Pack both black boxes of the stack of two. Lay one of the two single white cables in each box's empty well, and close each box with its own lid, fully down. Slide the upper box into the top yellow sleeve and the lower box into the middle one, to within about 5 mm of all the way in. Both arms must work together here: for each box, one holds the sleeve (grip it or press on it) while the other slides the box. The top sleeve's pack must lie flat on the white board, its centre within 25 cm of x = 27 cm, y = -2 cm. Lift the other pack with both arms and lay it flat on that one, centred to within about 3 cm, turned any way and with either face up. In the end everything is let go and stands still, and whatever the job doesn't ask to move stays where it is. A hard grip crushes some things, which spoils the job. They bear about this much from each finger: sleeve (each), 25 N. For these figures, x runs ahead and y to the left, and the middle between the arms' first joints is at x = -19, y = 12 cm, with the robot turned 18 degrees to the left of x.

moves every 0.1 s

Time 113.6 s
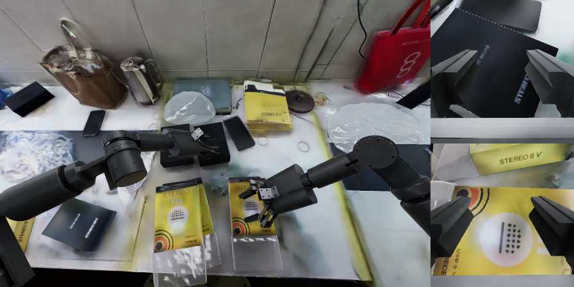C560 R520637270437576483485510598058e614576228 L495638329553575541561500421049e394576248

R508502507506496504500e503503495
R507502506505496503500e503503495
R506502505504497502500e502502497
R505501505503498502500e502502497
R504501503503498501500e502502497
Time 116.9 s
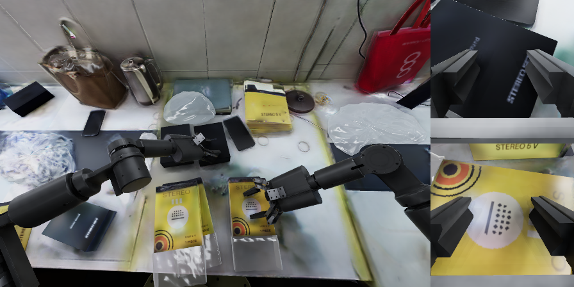C560 R524642273434574486479500598058e615579224 L496643327554574540560500420049e396580245

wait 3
R502503501
R504506501 L499501500
R505506501 L499502499
R505507501 L499502499
R509506497 L502501495
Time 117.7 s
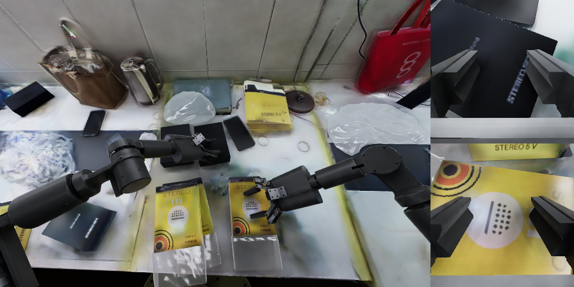C560 R524642273432572486480500598058e616579223 L496643327554574541560500420049e396580245

R512504494500501499500 L504500492
R514503492 L504501490
R515503491 L504501490
R515504490501500499500 L505501490
R514503490 L505501490e505508491
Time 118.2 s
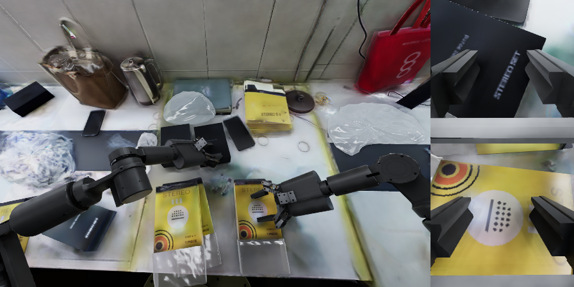C560 R530642271432572489483499599058e621578218 L498643322554574542561500421049e396583243

R514503490500500499500 L505500490e505508491
R512503492 L503501491
R512504492501500499500 L503501492
R513504490 L504502490
R514503490500500499500 L505501489
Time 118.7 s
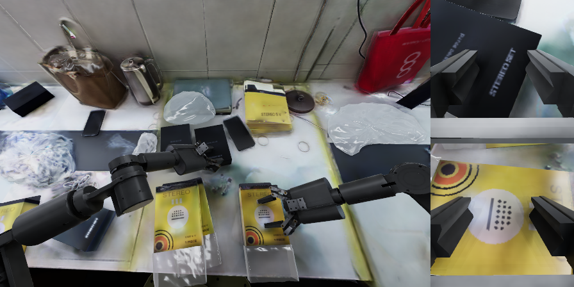C560 R535642267432572490485499599058e627577213 L499643318553574542560502420050e397586240

R514503490 L505501489
R515504489500500499500 L505501490
R515503490501501499500 L505501489
R514503490 L505502489
R512504491 L503502492
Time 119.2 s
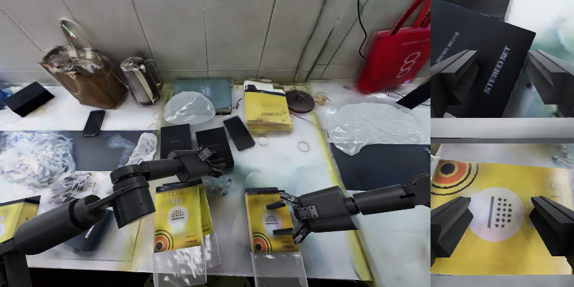C560 R541642262432573492488500599058e632574207 L501643313553574542560502420050e398588237

R512503492500500500500 L503501491
R513503491 L504501490e505506491
R514504489 L505501489e506507490
R515504489500500499500 L505501489
R515503489 L505501489
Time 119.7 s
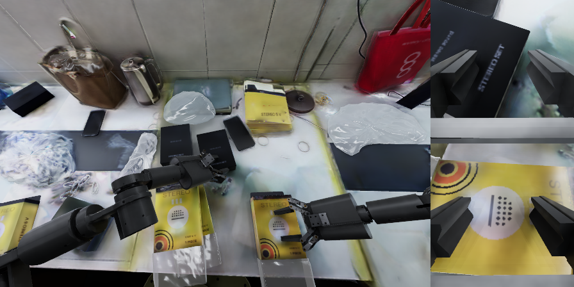C560 R546642258431572492489500599058e636571203 L504643309553574542560502420050e399590234

R514503490501500499500 L505502489
R500500500500500500500 L500500500
R500500500500500500500 L500500500
R499504500 L501500498
R501503499
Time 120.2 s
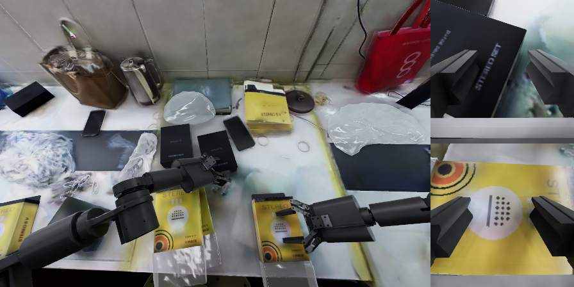C560 R547642258431572493489500599059e637571202 L505643307553574541560501420050e400591233

Re499500501
hold
hold
R500499500 L500494500
R500498500 L500489499
R501497499 L500486500
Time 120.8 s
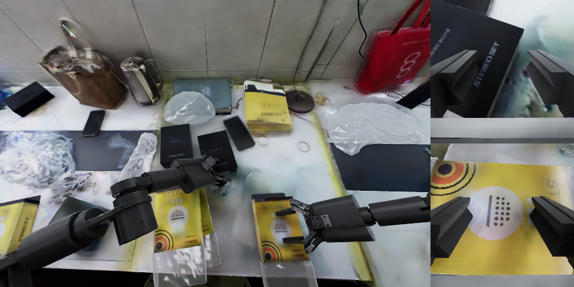C560 R547642258431572493489500599059e637570202 L504641306553575541561500420050e400591233

R501497499 L500489500
R500499500 L498495506
L496499512501499500500
L496500514
L496500512
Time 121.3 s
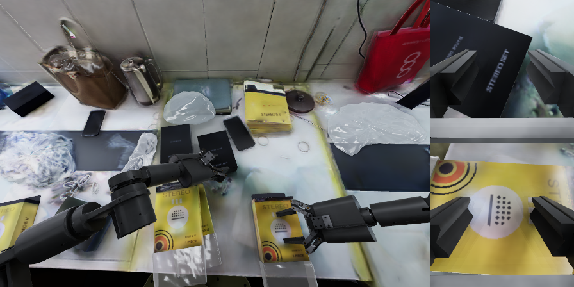C560 R547642257431572493489499599059e637570202 L503640309553574541562500421050e400589235

L496499511500499500500
L496500510
L497500508
L498499507501499500500
L498499507
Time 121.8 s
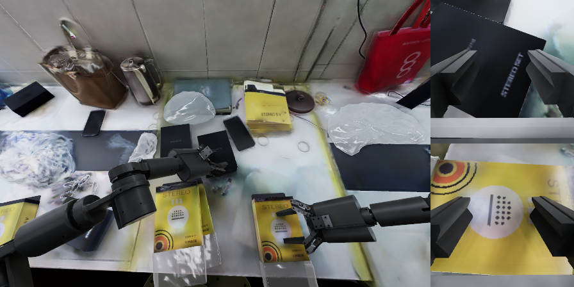C560 R547642257431572493489499599059e637570202 L502640314552574542563500422050e400587237

L498500507
L498500507
L499499506500499500500
L499499505
L499499504
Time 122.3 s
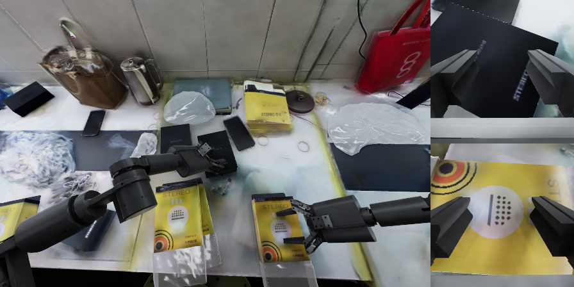C560 R547642257431572493489499599059e637570202 L500640317551575543564501423050e400586238

L498500504
L498500504e497496505
L499500504e497496505
L500498503
L499499503
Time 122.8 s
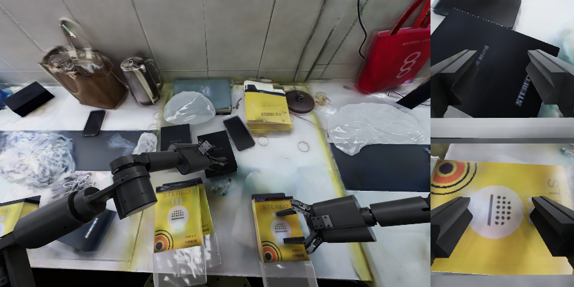C560 R547642257431572493489499599059e637570202 L501639318552574543563500423050e400585239

L499500503500499500500
L499500503
L499499503
L500499503
L500499503
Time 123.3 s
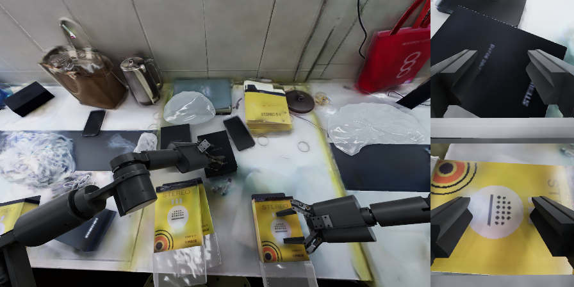C560 R547642257431572493489499599059e637570202 L500640320551575543564500424050e400584240

L499500503
L499500503
L499500503
L499499502
hold
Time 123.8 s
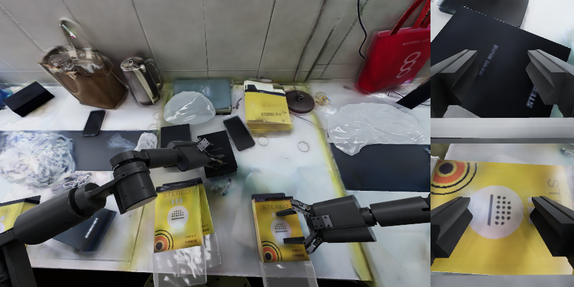C560 R547642257431572493489499599059e637570202 L499640321551575543565500424050e400584240

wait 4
R499501500500498500500 L501502502
R499502500500497499500 L502504503
R499502501500497499500 L502504502
R499502500 L503503501
R499502500500498500500 L502503502
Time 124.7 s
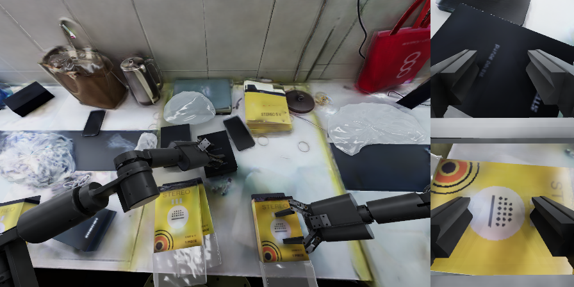C560 R546642257432573490485500599059e636571204 L500642322551575543565500424050e400583240

R499503500500496500500 L500503501
R498503500500495499500 L499503499
R498503501500496499500 L499503498
R499503501500497499500 L499502499
R500502500 L499502499
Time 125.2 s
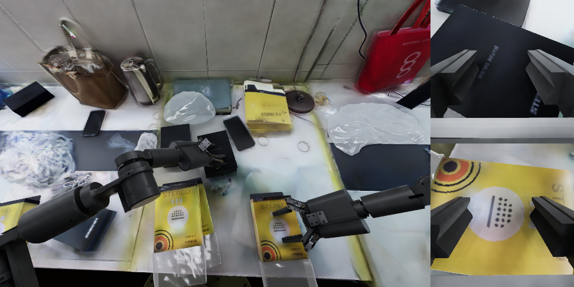C560 R545642258433573486479500598059e633573207 L500642322551574543565500424050e401583240

L499502499
L499502499
R501502500 L499502499
R501502500 L499502499
L499502499
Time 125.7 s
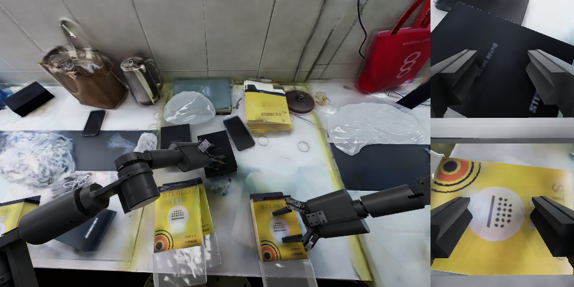C560 R545642258433573486479500598059e633573208 L500643321551574543565500424050e400584240

R501502500 L499502499
L499502499
L499502499
L498502499
L498502499
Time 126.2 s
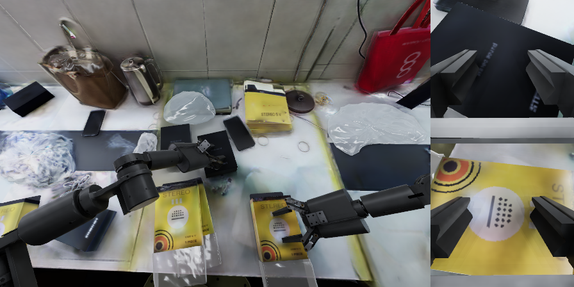C560 R545642258433573486479500598059e633573208 L500643321552573544564500423050e400585239

L499502499
hold
R501502499
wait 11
R501502499
R502502499 L499502500
R505502497 L499502499
R506501496 L499502499
R509502494500501500500 L501502494
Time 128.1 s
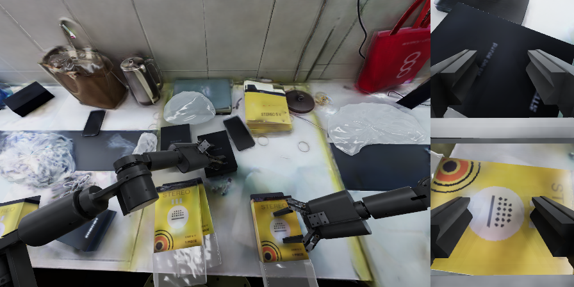C560 R546642257433573487480500598060e635572206 L500643321552573544565500424050e399585239

R513502491 L504502489
R514502490500501499500 L505502486
R514502491 L506502486
R514502491501501500500 L506502486
R509502493 L504502491
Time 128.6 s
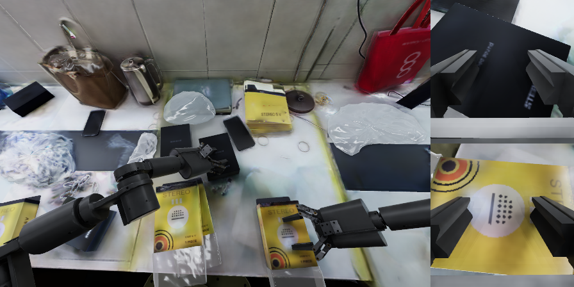C560 R552642253432573489484499599060e639568200 L502642317552573544565500424050e400587237

R500500500 L500500500500500500500
R500500500500500500500 L500500500500500500500
R502501499 L500505495
R502501498 L500503497
hold
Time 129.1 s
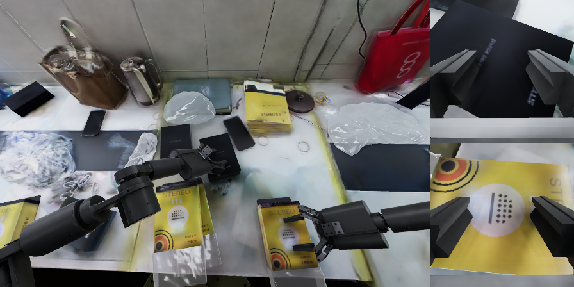C560 R552642253432573490485500599060e640567199 L502643316552573545565500424050e400588236

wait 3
R501502499
R501503499 L500501499
R502503498 L501502498
R504503497 L502502497
R506503496 L503501495
R507503495 L503501494
R508502495 L504501492
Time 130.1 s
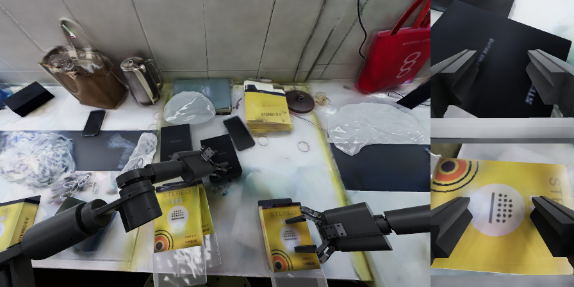C560 R554642252431572490485500599060e641566198 L504643314552573545565500424050e401589235

R510502494 L504501491
R511503493 L505501491
R511502493 L505501491
R511502493 L505501490
R512503493 L505501490
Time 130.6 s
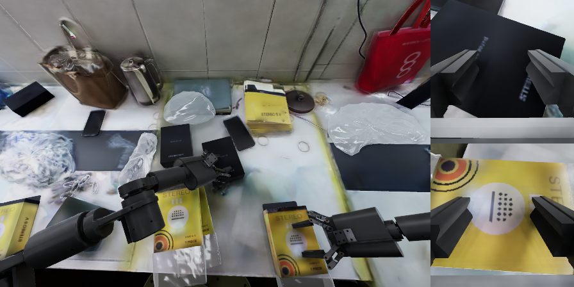C560 R558642249431572490485500599060e643563195 L506643309552573545565500424050e402590233

R510503494 L505500492
R508502495 L504500493
R504500496 L504497498
R500498497 L504494502
R499497498 L504492504
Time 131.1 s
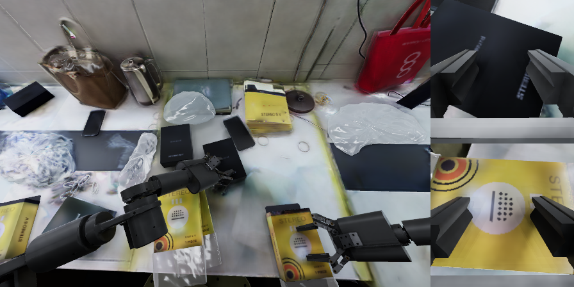C560 R561642247432573490485500599060e645561193 L508643307551574544565500424050e404590232

R498496499 L504491504
R499498499 L503494503
R499493500500500500510 L501491502500500500460
R500488500500500500510 L500487501500500500460
R501486500500499500509 L500485501500500500462
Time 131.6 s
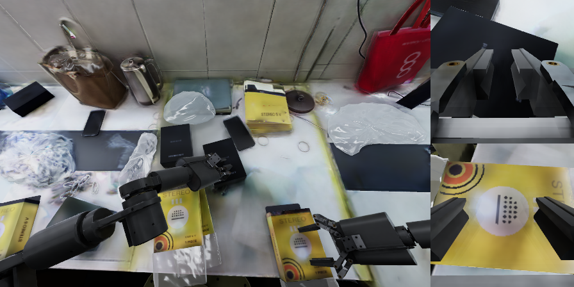C560 R561639246433573489483500599067e646559193 L508639308551574544565501424010e405588234

R501486500 L500485501500500500482
R500486500 L500485501
R500490500 L501489500
R500496500 L500495500
hold
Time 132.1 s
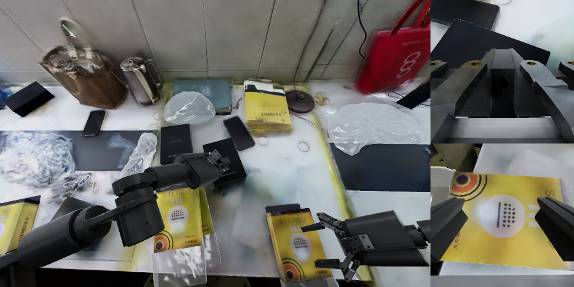C560 R561634246433573488483500599068e647556193 L508634308551574543565500424000e405587235

hold
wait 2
L493502503499500501500e499499502
L474507508495501505500e495495507
L456510510490502509500e492489514
L449506506486504509500e491484519
